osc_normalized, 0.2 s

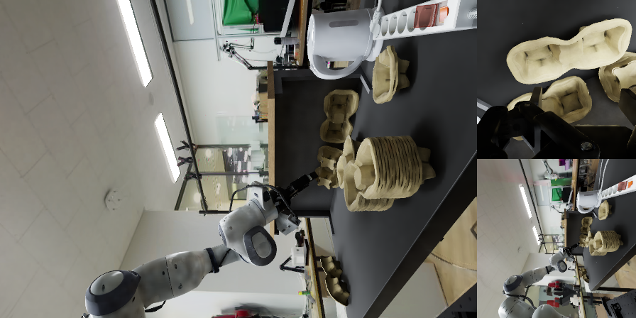R 606 99 162, 59 -5 -81, 37 91 21, 82. Camera -30 -588 298, 73 68 11, 7 9 -99

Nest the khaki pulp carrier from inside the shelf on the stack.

[0.020, 0.040, -0.057, -0.125, -0.010, 0.085, -0.86]
